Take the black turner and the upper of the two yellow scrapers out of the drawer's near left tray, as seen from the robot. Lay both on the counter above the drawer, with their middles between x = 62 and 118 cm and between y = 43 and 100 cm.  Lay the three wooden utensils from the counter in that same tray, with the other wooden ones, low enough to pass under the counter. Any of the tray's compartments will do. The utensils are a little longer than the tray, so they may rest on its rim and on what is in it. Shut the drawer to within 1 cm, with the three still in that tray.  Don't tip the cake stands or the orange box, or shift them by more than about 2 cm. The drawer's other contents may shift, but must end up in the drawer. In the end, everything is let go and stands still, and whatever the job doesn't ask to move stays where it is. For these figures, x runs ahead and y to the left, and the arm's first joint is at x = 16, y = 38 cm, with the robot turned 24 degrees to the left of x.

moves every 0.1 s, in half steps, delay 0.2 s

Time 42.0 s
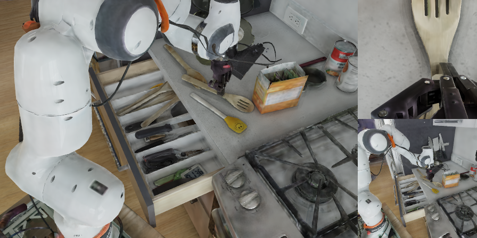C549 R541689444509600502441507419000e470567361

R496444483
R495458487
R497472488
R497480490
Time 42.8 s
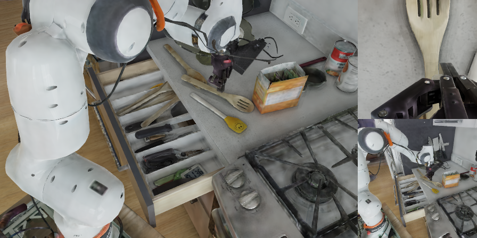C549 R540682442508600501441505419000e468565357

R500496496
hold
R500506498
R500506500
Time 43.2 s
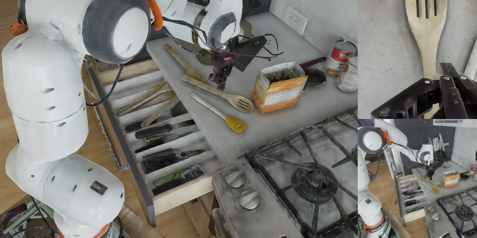C549 R540680441508600500442505419000e468564356

R502504502
R502502504
R502502504
R502502504
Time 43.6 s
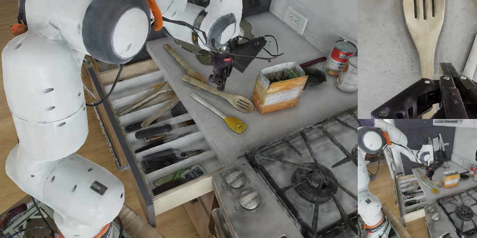C549 R540680440508600500442505419000e468564356

R502502504
R502502504
R502502504
R502502504
R502502504
R502502504
R502500504
R502500504
R503510512502496498538
R504518519504492498538
R503526524504488498534
R503532526506486499525
R502538520504488500516
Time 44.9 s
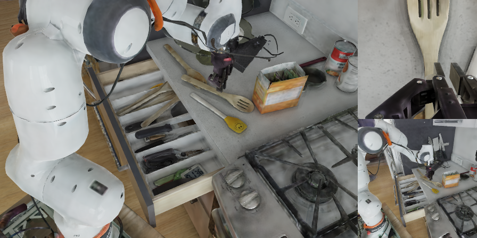C549 R541681442509600501443506418018e468564357

R501538514504492500506
R497534510502494502500
R497530508
R495526506
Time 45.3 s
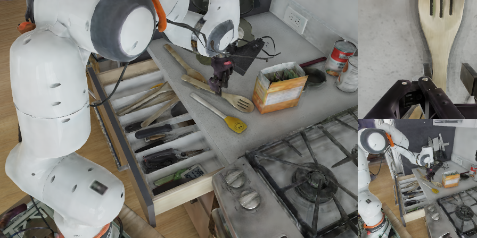C549 R542686444511599503446508416039e469566360

R495522506
R495522506
R495522506
R495518506
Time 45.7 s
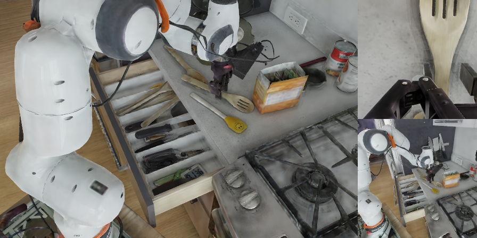C549 R542689444511599502447508416038e470567362

R495514506504498504500
R493512505504498504500
R493508505504498504500
R494506503504498504500
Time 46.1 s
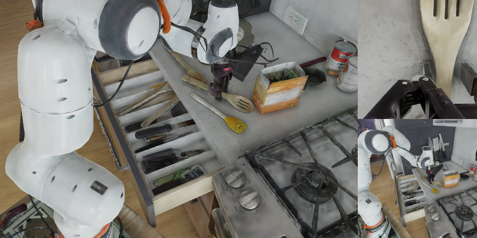C549 R542692445511599502447508416038e471568363

R494504503504498504500
R494504503504498504500
R494504503504496504500
R494504503
R496504502
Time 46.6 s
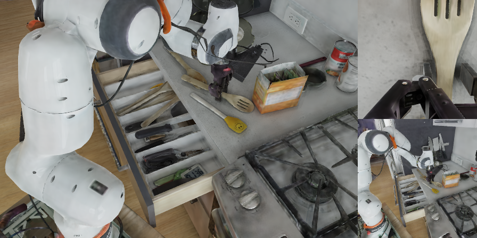C549 R542692445511599503446508416038e471568363

hold
hold
hold
hold
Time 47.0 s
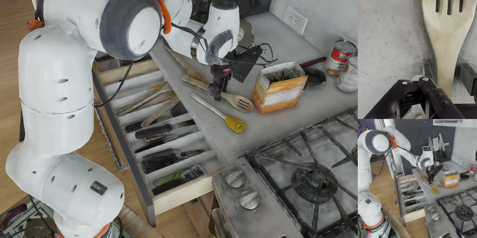C549 R541692445510599504448509415038e471568363

hold
R500502498500500500462
R500502498500500500462
R500502498500500500466
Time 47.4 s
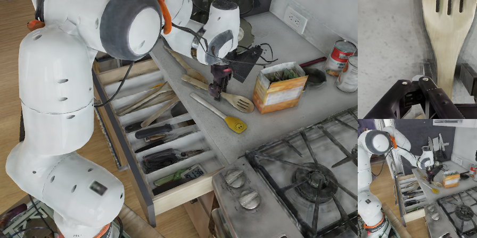C549 R541692445509599504448509415036e471568363

R500504498500500500476
R500504498498500500478
R498502498498500500478
R498502498498500500478
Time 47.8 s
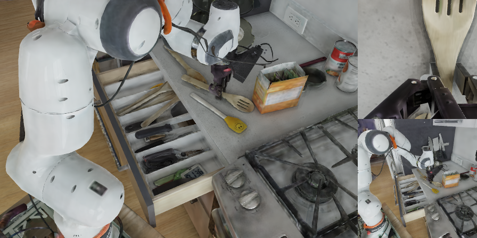C549 R542692445509599505448509415023e471568362

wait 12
R497478492
R493454485
R492432479
R489408473
R491416473
R491434475
R492456479
R494474481
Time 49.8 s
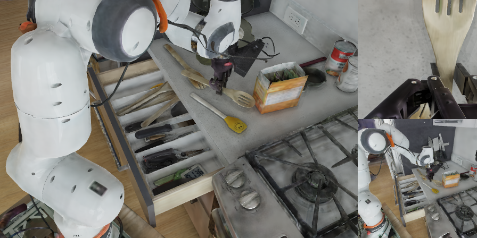C549 R541685445509599505448509415023e469566359

R496480483
R495480485
R497478488
R499480490
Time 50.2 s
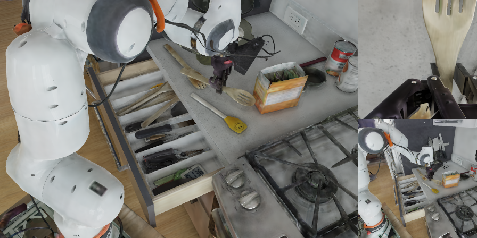C549 R540683443509599505448509415022e468565357

R499486494
R498496496
hold
R500506502
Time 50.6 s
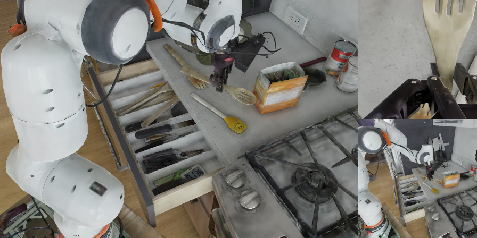C549 R540680442509599504448508415022e467564355

R500506504
R501504506
R501502506
R501502506
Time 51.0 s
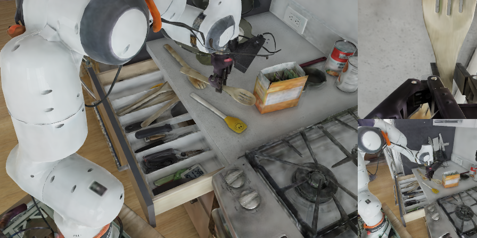C549 R540680441509600504448508415022e467564355

R501502506
R501502506
R503502506
R504502504
R506502505
R506502505
R506502505
R504502504
R504502504
R504500504
R504500504
R502500502
R502500502
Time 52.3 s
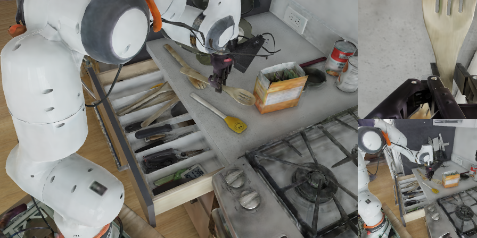C549 R540681442509599504448508415022e467564355

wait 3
R471492489
R444486478
R431482471
R410480477502492502490
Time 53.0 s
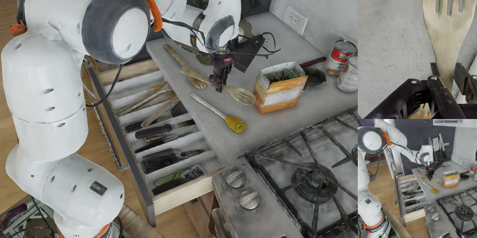C549 R540681442510599504448508415022e467564355

R397478485502484502490
R388478496502478502490
R412482493500482502490
R417488501500480502490
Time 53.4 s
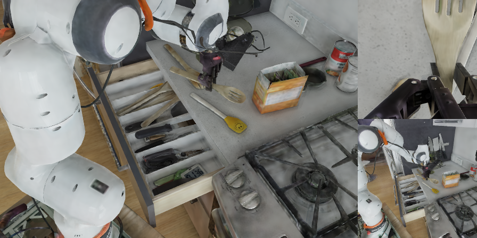C549 R530679443509600504451508413022e464562353

R419490508500476502490
R412492517498472504490
R422494512498474504490
R420492514498472504490
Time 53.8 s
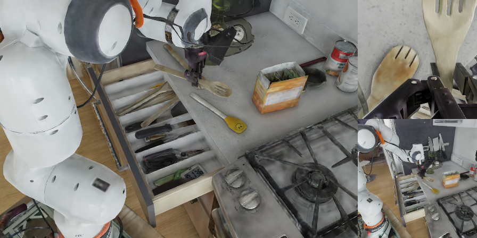C549 R518678447508600505459508409022e461561351

R418492516498470504490
R411492521495466506490
R426492514495472506490
R424492518495472506490
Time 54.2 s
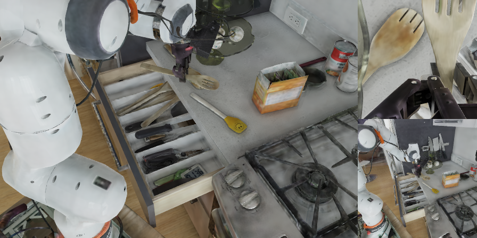C549 R507678453507600506470508405022e459561352

R423490522495470506490
R416492530495468508490
R429494525495472508490
R427496529495472508490
